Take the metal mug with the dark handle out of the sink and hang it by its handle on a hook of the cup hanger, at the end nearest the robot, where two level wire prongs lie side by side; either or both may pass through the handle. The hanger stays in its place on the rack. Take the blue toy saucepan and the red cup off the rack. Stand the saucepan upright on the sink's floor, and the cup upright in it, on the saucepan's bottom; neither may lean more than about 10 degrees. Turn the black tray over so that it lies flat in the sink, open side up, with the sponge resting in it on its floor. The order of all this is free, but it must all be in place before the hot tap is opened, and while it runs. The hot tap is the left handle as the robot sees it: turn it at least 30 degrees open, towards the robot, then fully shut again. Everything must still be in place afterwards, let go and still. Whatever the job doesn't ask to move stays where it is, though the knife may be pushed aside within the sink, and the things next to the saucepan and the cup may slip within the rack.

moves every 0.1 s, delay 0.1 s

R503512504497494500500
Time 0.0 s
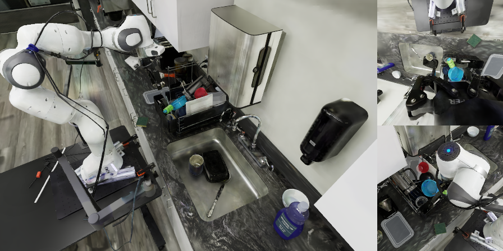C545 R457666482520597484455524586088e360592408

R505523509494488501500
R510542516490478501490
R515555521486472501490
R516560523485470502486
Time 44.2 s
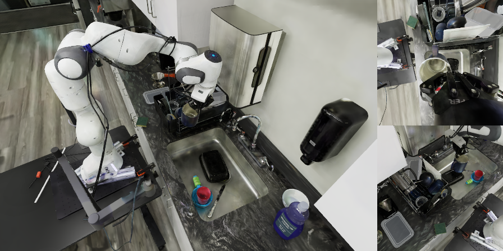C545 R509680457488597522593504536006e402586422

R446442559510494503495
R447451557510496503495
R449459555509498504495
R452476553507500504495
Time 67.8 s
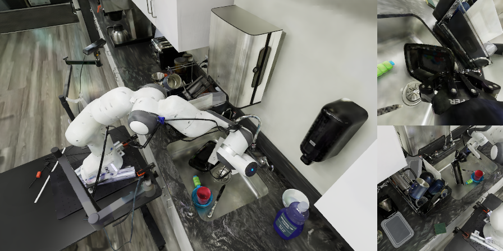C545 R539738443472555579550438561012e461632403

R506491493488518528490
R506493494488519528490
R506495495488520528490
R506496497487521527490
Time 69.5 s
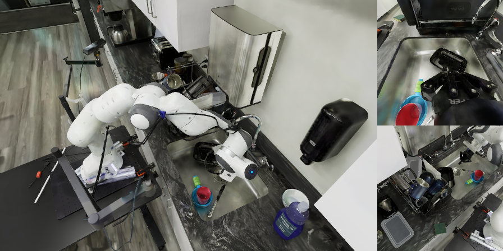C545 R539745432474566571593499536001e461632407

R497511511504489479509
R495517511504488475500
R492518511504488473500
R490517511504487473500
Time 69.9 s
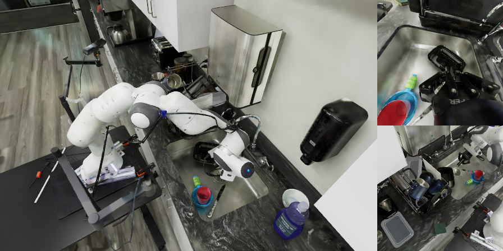C545 R539750434478569569586480547011e461631408

R490515510504487474509
R490513510504488474509
R492512509504488475513
R492511508504489475505
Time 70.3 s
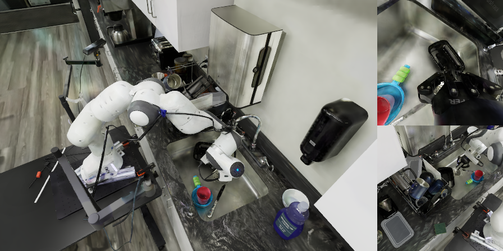C545 R537758437487572568570458558019e460628409

R492511507505489475509
R493511507505489475505
R493511507504489476508
R494510507504489477500
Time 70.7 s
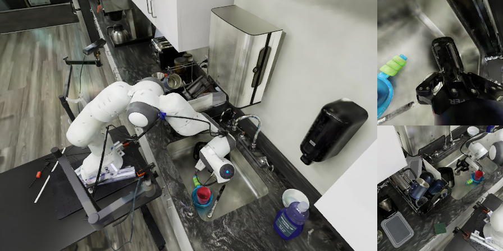C545 R535763438496572569550442564029e459627407

R495511508504490477508
R496511508504490477505
R497512507504491478508
R498513507504491479500
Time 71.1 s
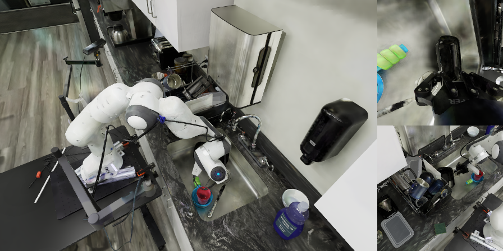C545 R533768440503571570527432568037e458627405

R500510505503494486500
R502506504503497491500
R505502504503500495500
R506499504503501497500
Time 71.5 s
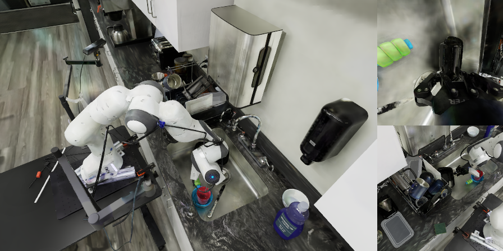C545 R531771440507569572513428568040e458629402

R506499504502501498500
R506499503502501498500
R506499502502501498500
R504500501
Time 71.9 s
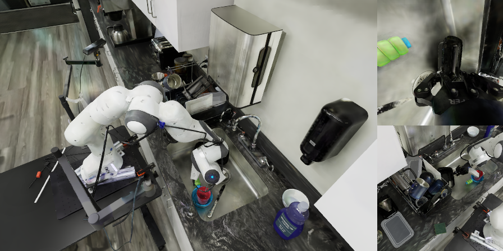C545 R531770441508569572512427568040e458629402

R503501500
R502502500
R502502500
R503501501
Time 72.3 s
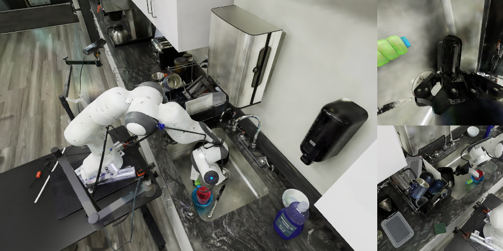C545 R532770441509568573512426566040e458629401

R503500501
R502500500
hold
hold
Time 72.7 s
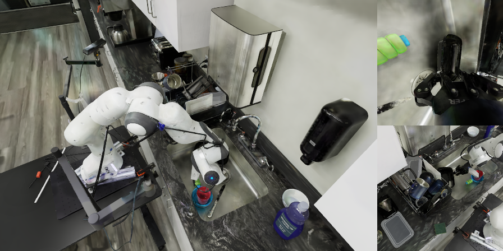C545 R532770441509567573512426566040e459630400

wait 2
R497511501501503499500
R495522502502505498500
R493529505503505498500
R492531508503505498500
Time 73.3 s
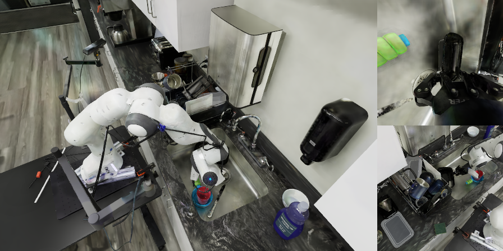C545 R532773442512567573513426565040e459631400

R496526512502503499500
R501519515
R506514516
R507512517
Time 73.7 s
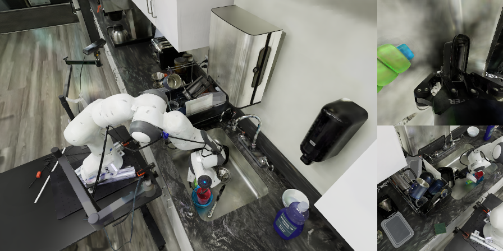C545 R530782445515565574515424564040e462637399

R506508512
R504506507
R502503503
hold
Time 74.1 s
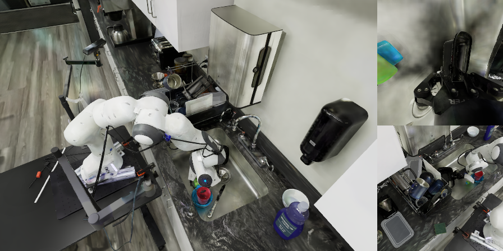C545 R531784449515565575515424563040e463640399

R501500501500500499460
R500499501500500499460
R500500501500500499462
R499500501500500500478
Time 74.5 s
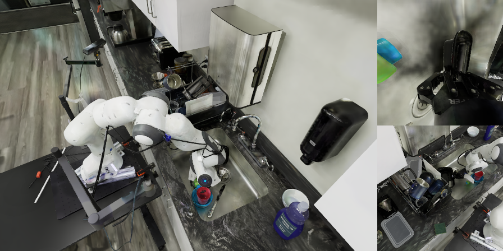C545 R532784449516565575515424563017e463641399

R499500501500500500489
R499500501500500500489
R499500501500500500489
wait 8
R496493495497498501490
R494486491494497502490
R490482486490495503490
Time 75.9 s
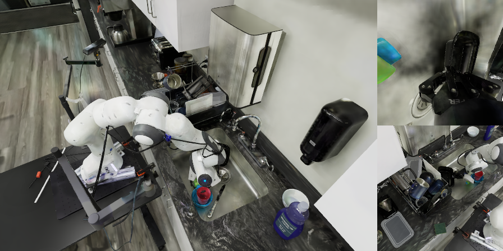C545 R532785449516565574514424563011e463640400

R486478483486493505490
R481479481483492507490
R479482481480491508490
R481489484483493507490
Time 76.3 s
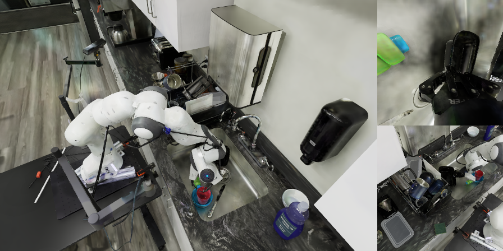C545 R531782445512573567512431572011e462635404

R483496487486494507490
R486504490491496505490
R488510490495498505490
R490508490497499504490
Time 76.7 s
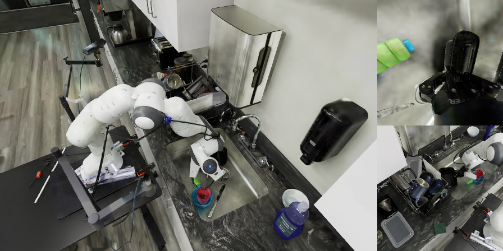C545 R529781444507580559510441580011e461631410

R492506491497499504490
R494504492498499503524
R496501493498499503524
R496500493498499503524
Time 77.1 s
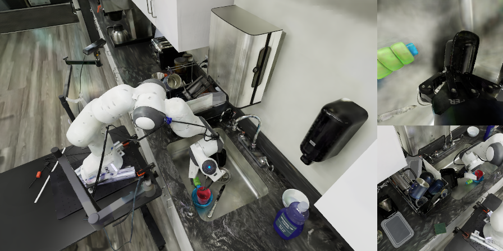C545 R528783443506581558510441580017e462632410

R496500493498499503513
R497500495498499503500
R498499497
R499498499
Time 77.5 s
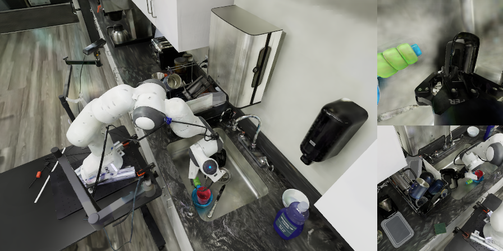C545 R527784441504582557511443581036e462632410

R500498500
R500498501
R501497501
R501497502
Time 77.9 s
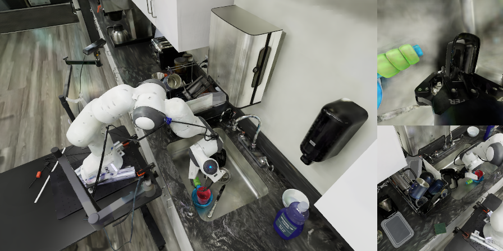C545 R526784441503582557511443582036e462632410

R501497501
R501498501
hold
hold
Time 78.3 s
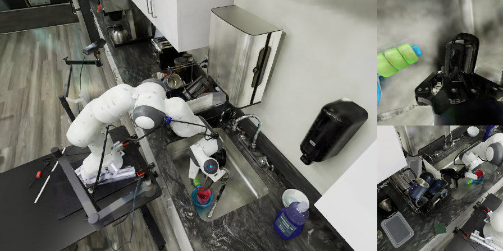C545 R527783441503582557511443582036e461631410

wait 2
R500488493
R499476486
R496458480499500499500
R492444477497499499500
R479430484491497499500
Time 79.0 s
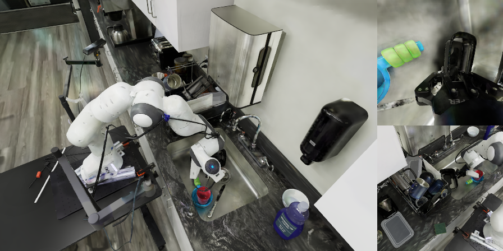C545 R528777438503583556511444582036e459627410

R469420491485495499500
R460414500481493498500
R456411506478491497500
R452416510478489496506
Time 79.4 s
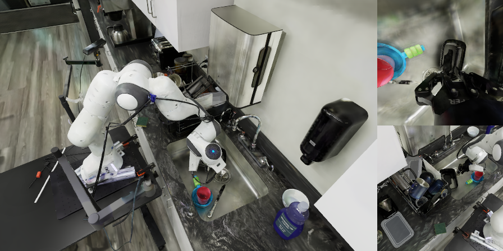C545 R524756434501589545505455589036e446610415

R450422511480487495506
R445430514482483495517
R442435516484480495512
R437437520485476495525
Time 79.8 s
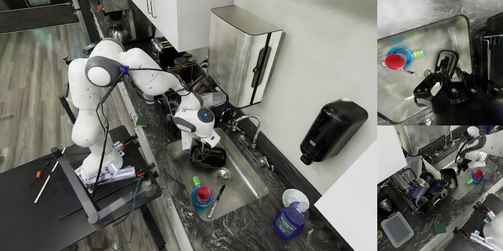C545 R512732438498597525490474596048e423593422

R435435524485474495515
R434435527485473495527
R434436530486472495514
R434449536488471495519
